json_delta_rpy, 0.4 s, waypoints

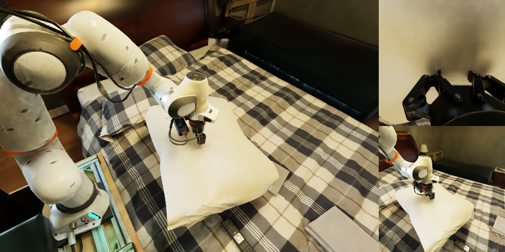R 515 -15 284, 0 -4 -100, 25 97 -4, 63. Camera 185 -454 997, 36 56 -75, 84 -55 0

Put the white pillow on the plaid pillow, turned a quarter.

{"arm": {"position": {"x": -10.8, "y": 7.3, "z": 7.4}, "rotation": {"roll": 2.3, "pitch": 0.5, "yaw": 1.5}, "grip": 0.27}}
